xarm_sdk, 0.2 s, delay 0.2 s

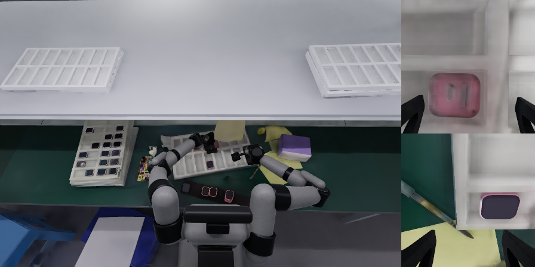R 411 -229 85, 3 -15 -99, 98 20 0, 58. L 527 -21 36, 14 -47 -87, -98 -18 -6, 81. Camera -109 26 1220, 52 3 -85, 2 -100 -3
right.set_servo_cartesian([411.4, -228.5, 85.4, 180.0, 8.9, 101.5])
right.set_gripper_position(549)
left.set_servo_cartesian([526.6, -21.3, 35.5, -175.8, -29.4, -81.9])
left.set_gripper_position(762)

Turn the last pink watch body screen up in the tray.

right.set_servo_cartesian([411.5, -228.4, 85.3, 179.9, 9.0, 101.5])
right.set_gripper_position(562)
left.set_servo_cartesian([531.0, -24.1, 43.8, -180.6, -29.8, -79.6])
left.set_gripper_position(772)
